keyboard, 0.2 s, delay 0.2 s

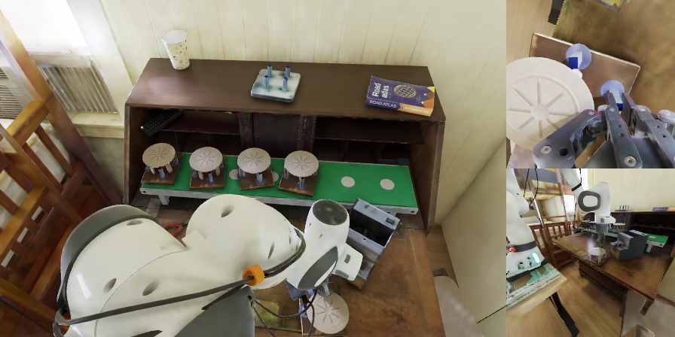R 130 904 329, 1 100 -5, -28 6 96, 14. Camera 947, -3 77 63, 100 4 0

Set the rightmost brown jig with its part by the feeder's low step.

> f1 x13
